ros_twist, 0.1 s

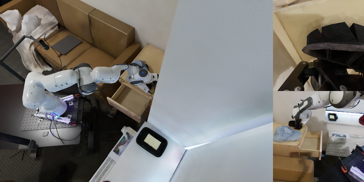R 819 225 10, 29 25 -92, -65 76 0, 58. Camera 622 -485 1258, 4 45 -89, 100 -7 0

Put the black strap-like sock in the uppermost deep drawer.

twist: {linear: {x: -0.026, y: -0.021, z: 0.112}, angular: {x: 0.00, y: 0.00, z: 0.00}}
gripper: {position: 0.018}
